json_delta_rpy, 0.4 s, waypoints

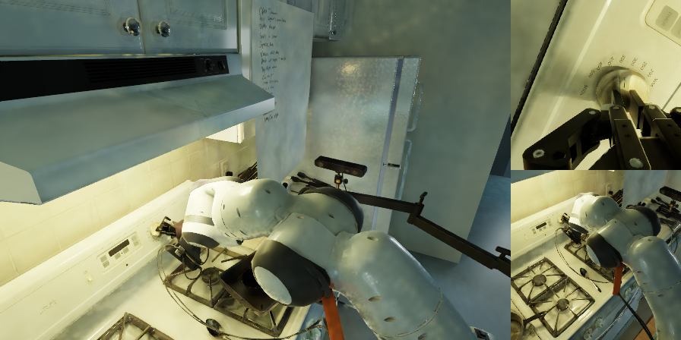R 851 -216 189, 96 0 -30, 26 47 84, 13. Camera 175 351 763, 43 -81 -39, -88 -47 0

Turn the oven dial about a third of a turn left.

{"arm": {"position": {"x": -7.2, "y": -0.7, "z": -0.2}, "rotation": {"roll": -6.9, "pitch": -1.2, "yaw": 2.4}, "grip": 0.40}}
